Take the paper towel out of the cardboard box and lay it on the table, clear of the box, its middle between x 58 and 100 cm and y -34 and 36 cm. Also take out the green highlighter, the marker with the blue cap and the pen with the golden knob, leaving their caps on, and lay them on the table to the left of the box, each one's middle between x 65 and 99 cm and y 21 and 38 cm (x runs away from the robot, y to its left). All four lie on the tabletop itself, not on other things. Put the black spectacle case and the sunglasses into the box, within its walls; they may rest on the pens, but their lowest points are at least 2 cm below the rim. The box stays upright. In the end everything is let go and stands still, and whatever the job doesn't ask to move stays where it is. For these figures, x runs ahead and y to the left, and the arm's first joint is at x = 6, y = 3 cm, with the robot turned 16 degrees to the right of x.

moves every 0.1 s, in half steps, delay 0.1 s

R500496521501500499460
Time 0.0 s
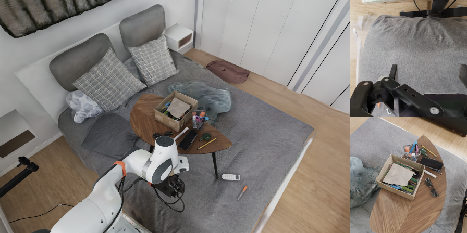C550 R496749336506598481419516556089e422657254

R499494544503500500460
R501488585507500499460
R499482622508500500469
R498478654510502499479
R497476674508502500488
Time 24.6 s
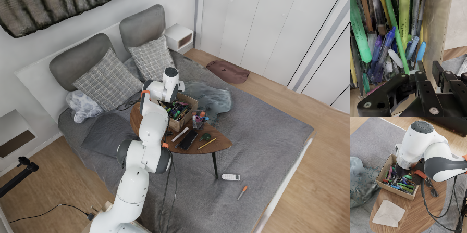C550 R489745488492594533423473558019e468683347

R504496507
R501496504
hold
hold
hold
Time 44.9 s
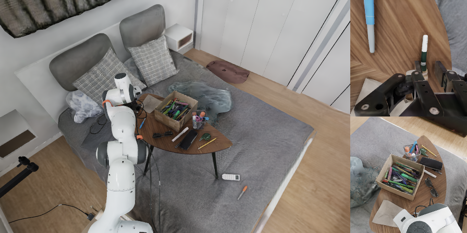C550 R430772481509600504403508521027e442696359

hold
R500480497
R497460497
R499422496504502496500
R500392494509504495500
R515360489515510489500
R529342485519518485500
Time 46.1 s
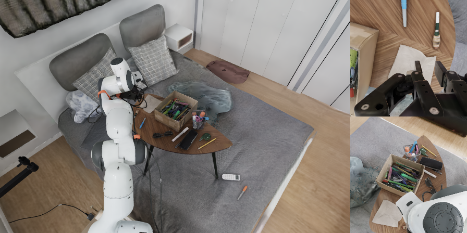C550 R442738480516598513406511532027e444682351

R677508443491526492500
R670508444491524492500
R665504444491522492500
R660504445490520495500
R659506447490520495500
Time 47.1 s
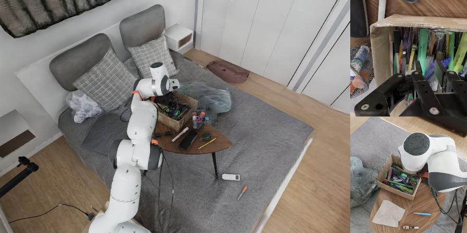C550 R497745465523597497418521553027e460681348

R510532499
R508512500
R508504500
R510502499
R510502499
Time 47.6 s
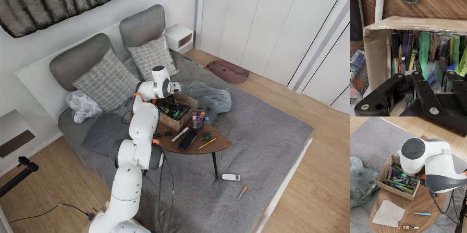C550 R497751466522597496418521553027e461683350

R507502496
R505500493
R500498492
R499496493
R499496496
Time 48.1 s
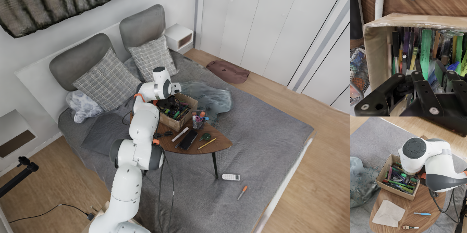C550 R499751466522597497418520553027e461682349

hold
hold
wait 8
R501514504
R501524504
R501536504
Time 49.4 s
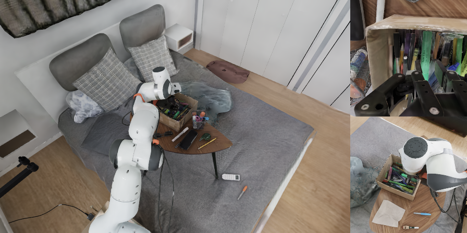C550 R498751465522597497418520553027e461681348

R503542503
R503544503
R504544502
R503542503
R503542503
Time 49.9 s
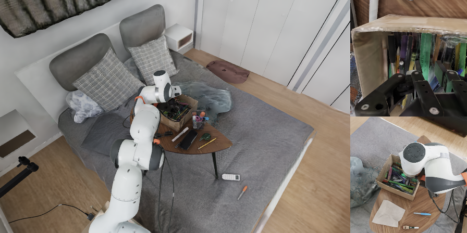C550 R499758466522598497418520553027e462682349

R503540503
R504540502
R504528502
R503518500
R503514500500500497495
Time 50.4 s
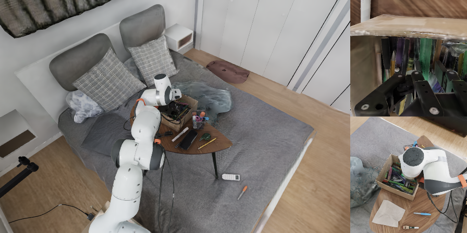C550 R499764466522598498418520553027e462683350

R503514500500500497495
R501516499
R499516501
R499516501499498499479
R499516501499498499479
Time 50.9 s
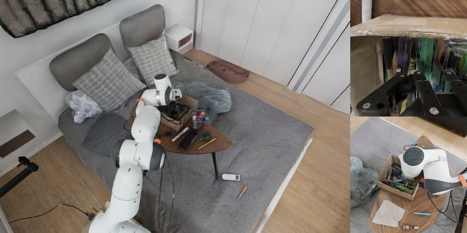C550 R500763466522598497418520554020e462683350

R497518503499498499482
R496518504499498499485
R496518504499498499485
R496518504499498499485
R496518504
R496518504
R496518504
R496518504
R496518504
R496518504
R496518504
R496518504
R496518504
R494498500
R495480497
R493450493
R492422488
R485376484500494500490
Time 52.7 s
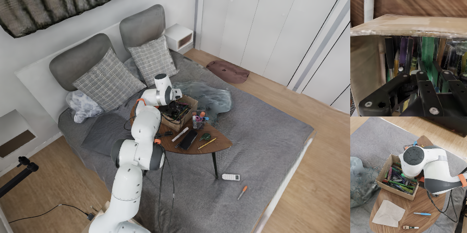C550 R500762466522597498418520554016e462682349

R483340478499490501490
R439348480496482504490
R399372486494478508490
R356422495494474508490
R333462502494474508490
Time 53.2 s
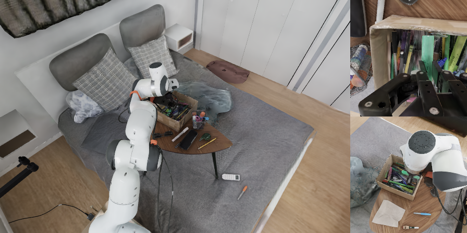C550 R491741465521598501415518550015e459677345

R326486503493474507490
R329496500491474508490
R332498498491476508490
R334498501492478509490
R354526502490480509490
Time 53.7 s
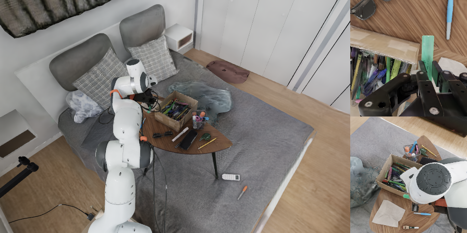C550 R458740468516599503407514534015e450676346

R374554503485482511490
R419580503481488509490
R455594503478492509490
R481586506478494509490
R491574505481494509490
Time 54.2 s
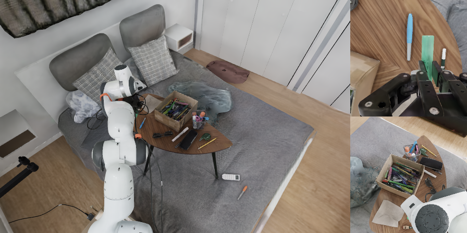C550 R438754468512599496404513524015e444682351

R494552505485494508490
R493538504490494507490
R493524501491494505490
R493516501494494505490
R494510500496494504490
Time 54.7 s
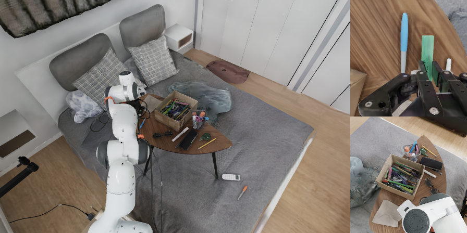C550 R438767468509599489403512523015e445691356

R496506501496496504490
R497504503497496503490
R496502504498496504490
R497496505
R497494505
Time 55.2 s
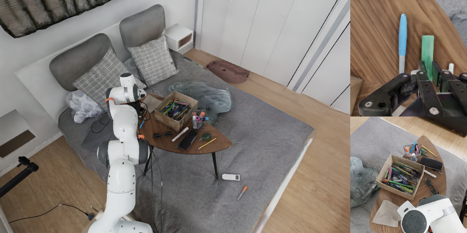C550 R437771468509599487403512523015e445692357

R497494505
R497494505
R497494505500496503514
R497494505500496503513
R497494505500496503513
R498494504500496503505
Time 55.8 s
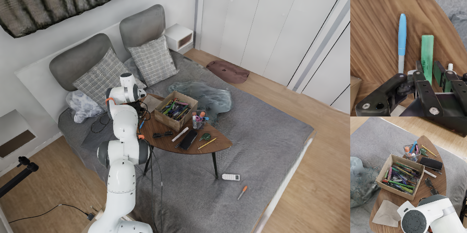C550 R437771468509599487403511522023e445692357

R500494503
R500496500
R500496497
R500498494
R499498493
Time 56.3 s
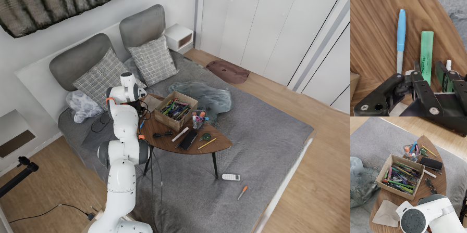C550 R437770469508599488403510521028e445693358

R500498494
R502500496
R500500497
hold
hold
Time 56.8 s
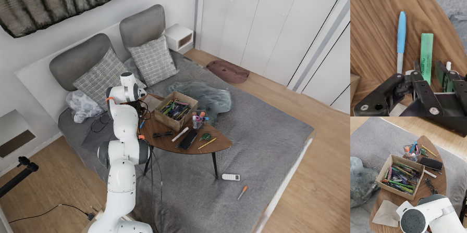C550 R437770469508599487403510521028e445693358

R499476501
R498452504
R501408507507504499500
R502376509514508498500
R523354493520514498500
R541338474523522498500
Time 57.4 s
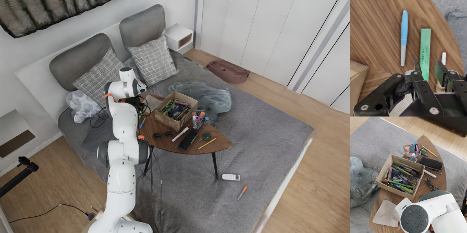C550 R437758470507599491403509522028e445691356

R587374441518526500540
R624416413513526499540
R650468392507524502540
R661500380501522501540
R661514374501518501533
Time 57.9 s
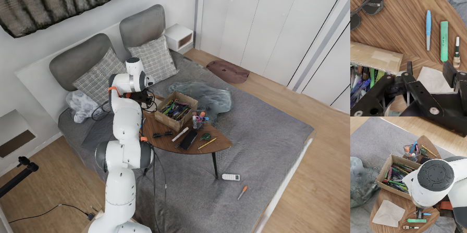C550 R455737464505600500406505535054e452674344

R657514376501516501524
R653510377504516502515
R651506378504514502506
R650504379504514502500
R647504382504514502500
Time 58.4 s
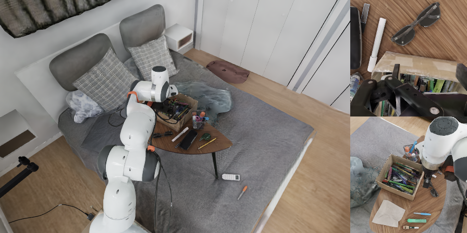C550 R486738445503600498410503544082e460662329

R645504386504514502500
R645506392505514503500
R626532406505512503500
R605558419506510500500
R564574445506506500500
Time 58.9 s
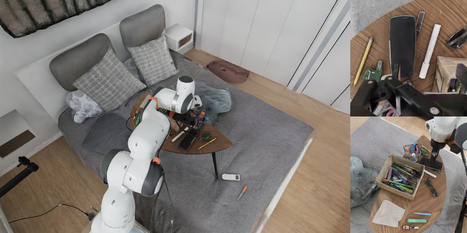C550 R515740427500600498415501552082e465658320

R529580466
R504556483
R498532491
R499514496
R500504497
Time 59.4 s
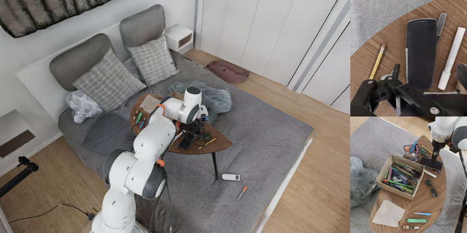C550 R521750422499600498416500554082e467658319

R500504497
R500502494
R499500490
R500496492
R499496493
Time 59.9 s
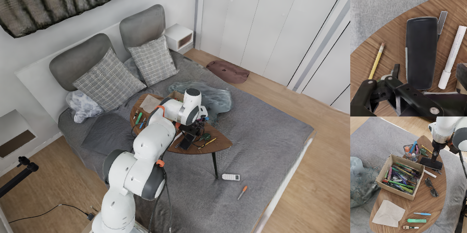C550 R521751422499600500416500554082e466658318

hold
hold
hold
R500502503
R501502504
